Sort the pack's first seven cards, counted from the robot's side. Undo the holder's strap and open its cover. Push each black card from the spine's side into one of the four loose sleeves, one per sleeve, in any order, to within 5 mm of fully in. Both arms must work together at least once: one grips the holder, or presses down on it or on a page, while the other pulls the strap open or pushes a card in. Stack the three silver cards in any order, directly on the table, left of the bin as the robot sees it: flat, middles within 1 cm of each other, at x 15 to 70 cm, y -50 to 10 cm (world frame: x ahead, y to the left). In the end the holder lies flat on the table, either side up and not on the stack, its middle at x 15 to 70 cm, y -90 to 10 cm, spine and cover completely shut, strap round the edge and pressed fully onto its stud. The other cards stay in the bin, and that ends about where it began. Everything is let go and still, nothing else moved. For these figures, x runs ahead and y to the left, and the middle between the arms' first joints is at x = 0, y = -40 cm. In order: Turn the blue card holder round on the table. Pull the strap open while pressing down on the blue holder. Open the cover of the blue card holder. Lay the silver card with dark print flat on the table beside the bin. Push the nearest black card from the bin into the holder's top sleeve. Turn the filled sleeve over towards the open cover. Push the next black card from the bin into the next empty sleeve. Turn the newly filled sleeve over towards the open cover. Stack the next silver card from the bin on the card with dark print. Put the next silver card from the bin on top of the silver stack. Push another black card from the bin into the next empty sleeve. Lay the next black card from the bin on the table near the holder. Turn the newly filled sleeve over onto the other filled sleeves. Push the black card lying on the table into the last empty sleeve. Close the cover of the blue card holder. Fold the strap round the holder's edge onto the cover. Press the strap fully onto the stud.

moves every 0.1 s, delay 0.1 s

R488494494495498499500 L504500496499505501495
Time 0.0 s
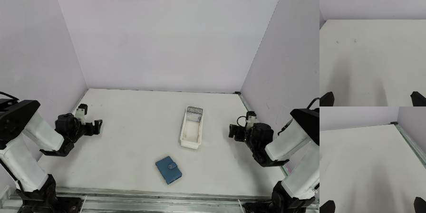C540 R606648388510535593599506487094 L415646395514536592599498486094

R476488487490495498500 L507500491499510502495
R465480482486493496500 L511499487498516503500
R474482487490496497500 L510497488500514503500
R477490487486498496500 L510497488500515503494
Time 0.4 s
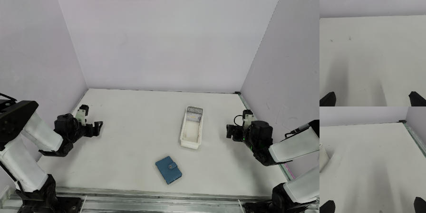C540 R596641384502540592600503496094 L417646393521538590598499478090

R478499483481499495500 L513499486499517503494
R470493479479497495500 L514501483498519504500
R478485486487499497500 L511498486499515503500
R481484484486500496500 L513499484499516503495
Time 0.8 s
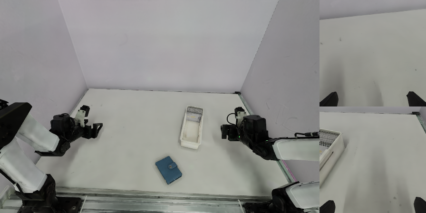C540 R587638380498553585600500503094 L419646390532539587594501465085

R481490480483500495500 L514502483498518503495
R472485477481497494500 L514502481497520504500
R479482484488499496500 L511501484498516503500
R481482483488499496500 L512500484498517503494
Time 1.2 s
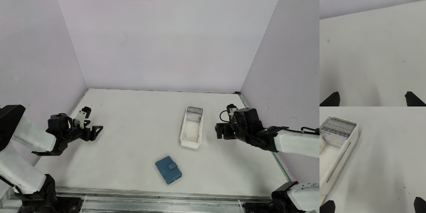C540 R577635376496565576600496509094 L422646386542542581588503453080

R482485480486500495500 L513498485499518503494
R473479478484498495500 L514498484499519503500
R479481485489499496500 L512494490500516502500
R480490481487499495500 L513493489500517502495
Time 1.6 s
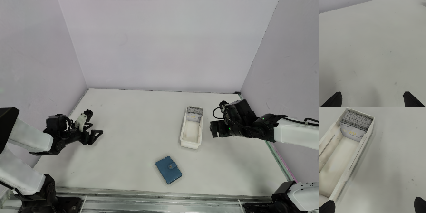C540 R568629371493573567599495515094 L425648381551546573581504441075

R480498477484498493500 L513493488500519502495
R473496477483497493500 L513494486500520502500
R467497477483496494500 L514494484500521502494
R468503475482496495500 L515495482499522502494
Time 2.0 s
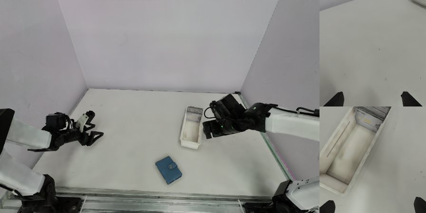C540 R560629366495583556597492521094 L428647379560548564571505430069

R469508473482496495500 L515494481499522502500
R467509472481496495500 L515494481499522502494
R465508472482495495500 L515494479499523502494
R465506474482495496500 L515495479498522501500
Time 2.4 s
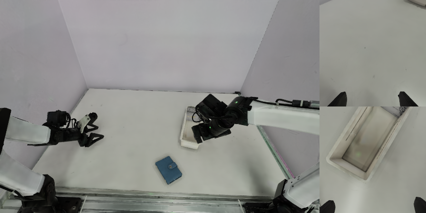C540 R549633359496591540595491530094 L431647375568552552557507418060

R465507473482495495500 L516495478498523501495
R466507472481495495500 L517495476497523501495
R467506472482495495500 L517497476496522500500
R467510471482495495500 L517498474495522500494
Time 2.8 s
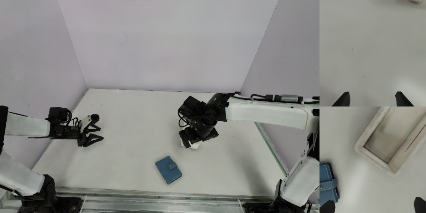C540 R536636354497597525592493538094 L433646371573556539542509410056

R468512471481494494500 L518499473495523499494
R467515470481494494500 L518498473495523499500
R467516470481494494500 L518496473495523499495
R470515470481494494500 L518495474495521499495
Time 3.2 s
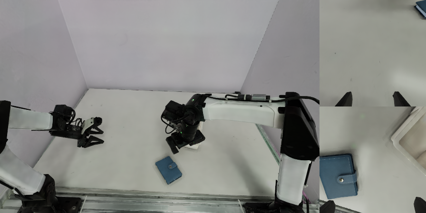C540 R524642348500600509589496545094 L436647367576560524524508403049

R474511472483495494500 L516494475495519498500
R479507475485496495500 L514495478495516498500
R490502481489497496500 L514495477494518498494
R499497485493498497500 L515494477494519499494
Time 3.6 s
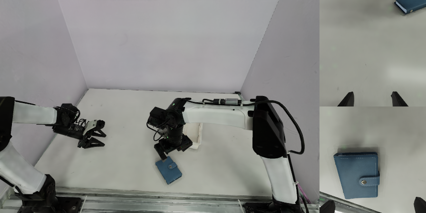C540 R515648343503600496587500549094 L440647362577563510508507401044

R504494489496499497500 L514494477495519499500
R504493492497499497500 L510495480495514499500
R503493493498499498500 L508496480495511499495
R503493493498499498500 L507496482494510500495
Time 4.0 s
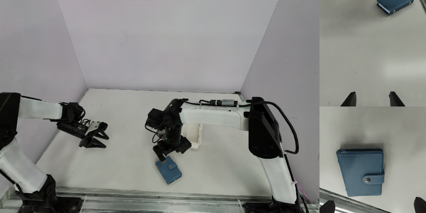C540 R516647342504600494587500549094 L443647359577564498493506400039

R502495494 L508496483495511500500
R501496496 L507496484494511501500
R501498498 L507497484494511501500
L505497485494509501500
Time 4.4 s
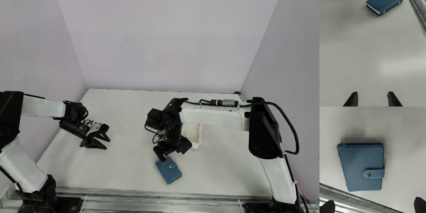C540 R516646340505600492586499550094 L445646356575565489482504402037

L504497487495507500500
L502497489495504499500
L501497491495503499500
L501496493495502499500
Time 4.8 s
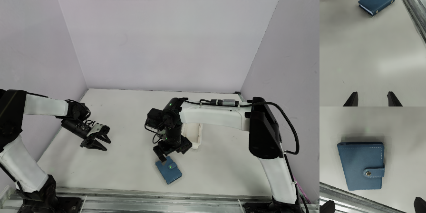C540 R516646340505600492586499550094 L445647355574565486479504402037

L501496493495501499500
L501496494496501499500
L501497494497500499500
L502498497
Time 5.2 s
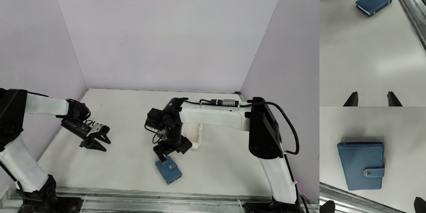C540 R516646340505600492586499550094 L445646353574565483477500403037

L502498499
L502498500
L501498501
L501498501
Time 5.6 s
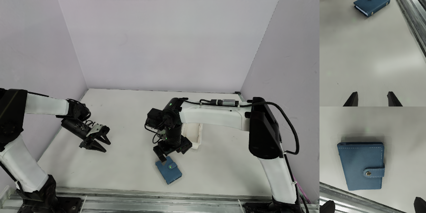C540 R516646340505600493586499550094 L445646353574565482477500403037

L501498501
L501498501
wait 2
R497510499
R493519497
R490528496
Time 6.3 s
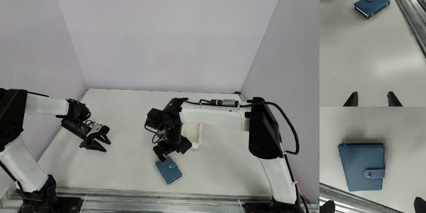C540 R515647340504600493586500550094 L445646353575564482477500403037

R488532495
R490528495
R492524497
R495519498
